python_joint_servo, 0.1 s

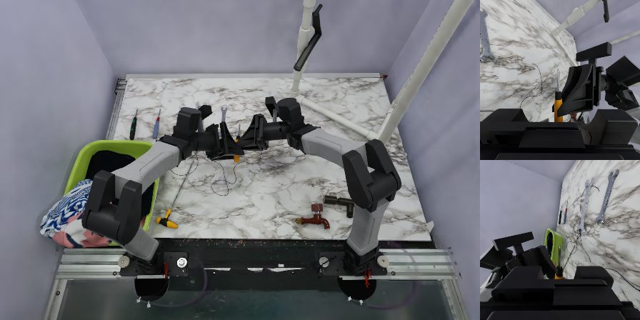R joints 28 110 71 8 -50 54, 334 45 144, 13 93 -33, 14 -35 -93, 15. L joints -20 90 57 -7 41 -38, 305 51 141, 31 -81 -49, -20 -56 80, 48. Camera -161 44 948, 49 0 -87, 0 -100 0
right.servo_j([0.483, 1.924, 1.235, 0.145, -0.875, 0.949])
right.gripper.move(0.015)
left.servo_j([-0.357, 1.571, 0.989, -0.128, 0.712, -0.662])
left.gripper.move(0.048)

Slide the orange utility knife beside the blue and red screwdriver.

right.gripper.move(0.000)
left.servo_j([-0.357, 1.575, 0.979, -0.108, 0.710, -0.672])
left.gripper.move(0.005)
